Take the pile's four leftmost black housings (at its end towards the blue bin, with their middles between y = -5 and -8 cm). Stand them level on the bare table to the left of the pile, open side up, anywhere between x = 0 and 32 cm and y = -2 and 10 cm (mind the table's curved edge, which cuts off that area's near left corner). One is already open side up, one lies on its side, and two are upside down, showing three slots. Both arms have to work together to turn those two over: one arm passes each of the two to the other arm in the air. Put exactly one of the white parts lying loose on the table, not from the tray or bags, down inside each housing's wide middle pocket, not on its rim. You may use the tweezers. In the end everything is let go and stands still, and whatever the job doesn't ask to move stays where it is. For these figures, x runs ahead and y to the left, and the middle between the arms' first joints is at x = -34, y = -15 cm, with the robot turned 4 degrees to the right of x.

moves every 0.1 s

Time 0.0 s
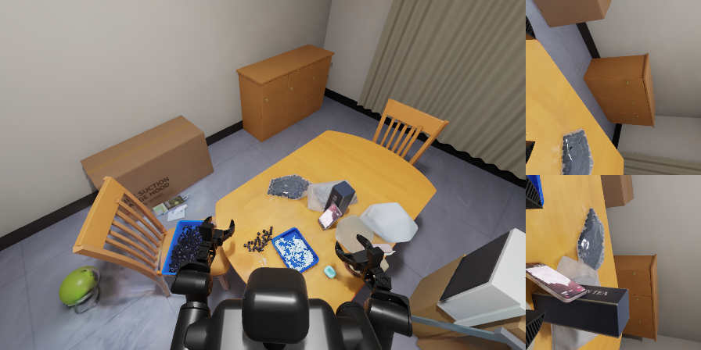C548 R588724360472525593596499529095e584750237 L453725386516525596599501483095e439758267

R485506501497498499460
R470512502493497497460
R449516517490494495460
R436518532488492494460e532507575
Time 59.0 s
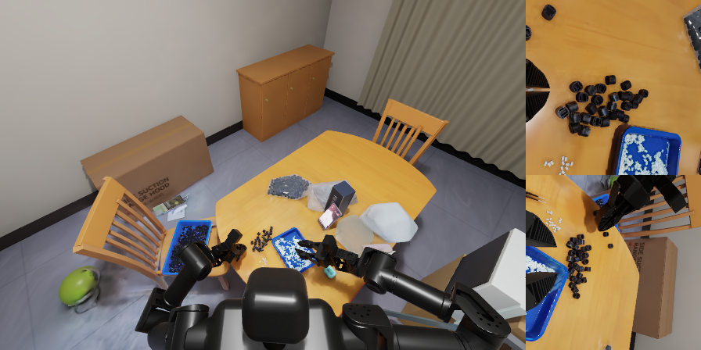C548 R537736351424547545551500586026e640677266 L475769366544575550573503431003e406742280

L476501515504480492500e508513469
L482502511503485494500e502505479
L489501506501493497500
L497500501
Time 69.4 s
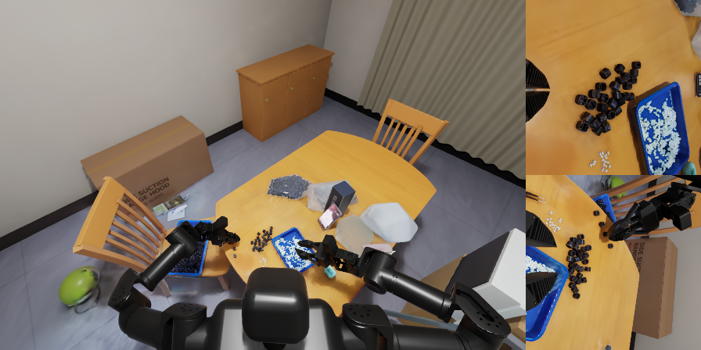C548 R537736351424547545551500586026e640677266 L467770376568572513520500402002e388715292

L492504520498498509500
L493503523499498509500
L494502522499499508500
L495502516499499507500
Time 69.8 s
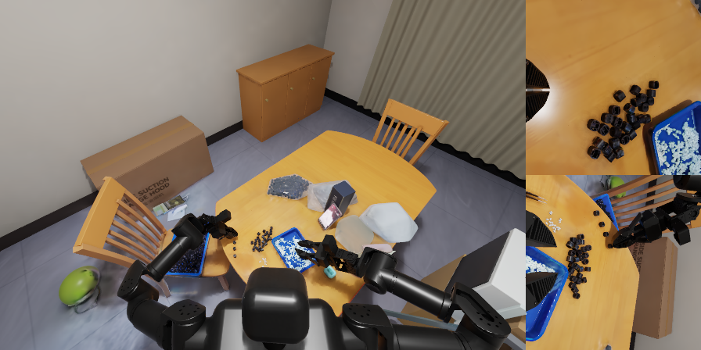C548 R537736351424547545551500586026e640677266 L464771384559580513522500402002e392716300

L498501512500499505500
L499502506
L501503502
L501502500500500500514
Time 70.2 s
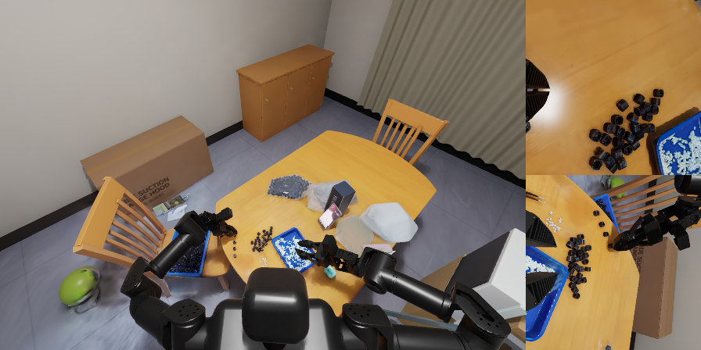C548 R537736351424547545551500586026e640677266 L463772387556582513523500403003e394715302

L501501500500500500507
hold
hold
hold
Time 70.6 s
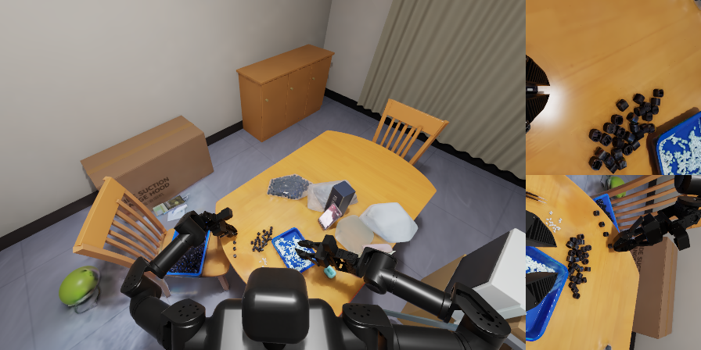C548 R537736351424547545551500586026e640677266 L463772387556582513523500403009e393715302

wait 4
L498491496
L495480493499500502500
L485474482499500505540
L479472472500501506540
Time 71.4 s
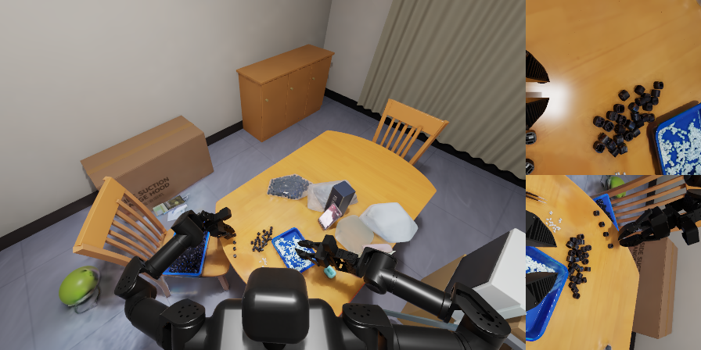C548 R537736351424547545551500586026e640677266 L459765381552585512523499403026e390711300

L477478470500501506538
L481483473499500505520
L486489478499500503509
L489490484500500503500
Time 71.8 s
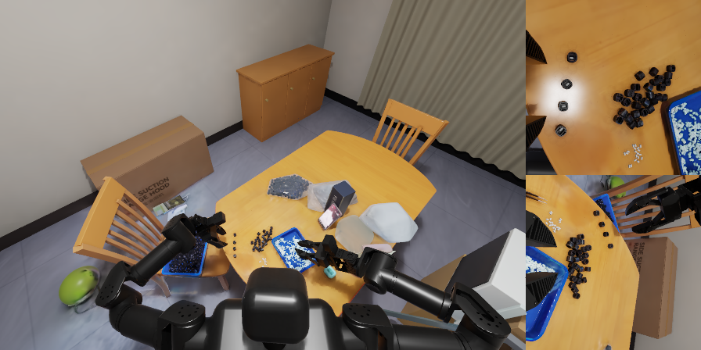C548 R537736351424547545551500586026e640677266 L452759371547588511523500403054e384704293

L494495492
L499497498
L500499500
hold
